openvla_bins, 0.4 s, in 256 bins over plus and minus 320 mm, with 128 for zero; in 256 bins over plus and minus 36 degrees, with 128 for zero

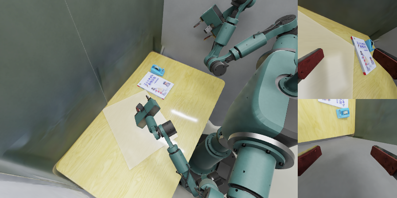R 298 -383 977, -48 15 86, -68 -69 -26, 86. L -38 25 1007, -25 -49 84, 63 -74 -24, 86. Camera 967, 0 -51 -86

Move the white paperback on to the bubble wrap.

128 128 128 128 128 128 255 153 97 136 119 153 166 255
